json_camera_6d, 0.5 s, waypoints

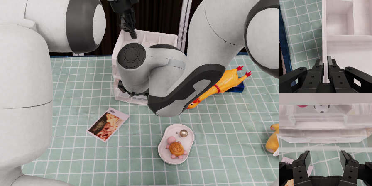R 2 5 939, 6 29 96, 98 17 -11, 50. L -23 -227 1003, 32 71 63, -22 70 -68, 5. Camera 795, 1 -69 -72
{"right": {"position": [0.002, 0.005, 0.939], "rotation": [0.198, -0.943, 0.269, 0.978, 0.173, -0.115], "gripper": 0.050}, "left": {"position": [-0.023, -0.227, 1.003], "rotation": [0.921, -0.086, -0.380, -0.216, 0.701, -0.680], "gripper": 0.005}}

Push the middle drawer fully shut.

{"right": {"position": [-0.002, -0.012, 0.956], "rotation": [0.179, -0.971, 0.159, 0.978, 0.158, -0.137], "gripper": 0.050}, "left": {"position": [-0.023, -0.227, 1.003], "rotation": [0.920, -0.085, -0.381, -0.217, 0.701, -0.680], "gripper": 0.000}}
